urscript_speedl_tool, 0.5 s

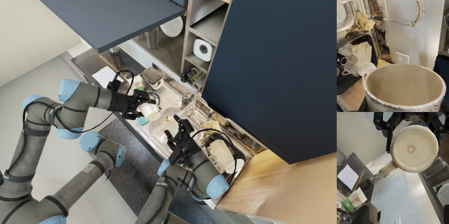R 8 636 284, -52 12 84, 42 -82 38, 88. L -77 595 334, 80 59 13, 51 -78 36, 75. Camera 1300, 0 88 47, 100 0 0

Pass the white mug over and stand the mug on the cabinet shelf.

speedl(in_tool([0.000, 0.001, 0.000, 0.00, 0.00, 0.00]), a=5) # right
rq_move(0) # right
speedl(in_tool([0.180, 0.120, 0.045, -0.06, 0.37, 0.91]), a=5) # left
rq_move(155) # left
